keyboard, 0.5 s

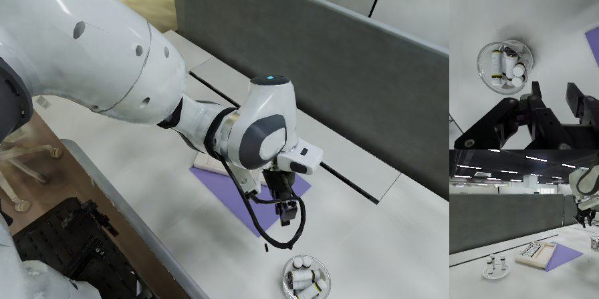R 138 649 301, 16 93 -32, -18 35 92, 30. Camera 833, 0 79 61, 100 0 0

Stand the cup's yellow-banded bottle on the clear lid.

> d52 r3 s75 i2 q2 j5
